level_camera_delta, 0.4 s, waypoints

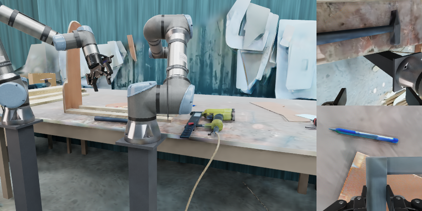R 131 228 1661, 0 100 -1, -86 0 -50, 31. L -267 139 1123, 34 89 -30, 82 -43 -37, 88. Camera 328, 0 20 98, 100 0 0

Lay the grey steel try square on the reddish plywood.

R500548536500546500469 L500500500500500500500
